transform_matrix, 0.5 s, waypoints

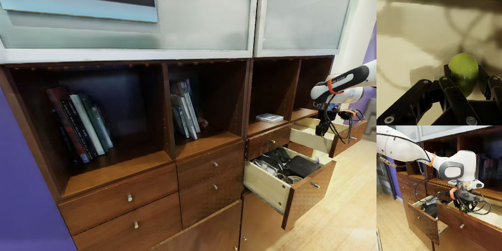R 556 -316 -97, 1 2 -100, -26 97 2, 37. Camera 55 626 309, 89 -29 -34, -33 -94 -6
matrix: -0.967 -0.256 0.007 0.556 -0.256 0.966 0.021 -0.316 -0.013 0.019 -1.000 -0.097; gripper: 0.037

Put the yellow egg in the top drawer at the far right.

matrix: -0.970 -0.239 0.035 0.559 -0.239 0.971 0.012 -0.312 -0.037 0.003 -0.999 -0.102; gripper: 0.000
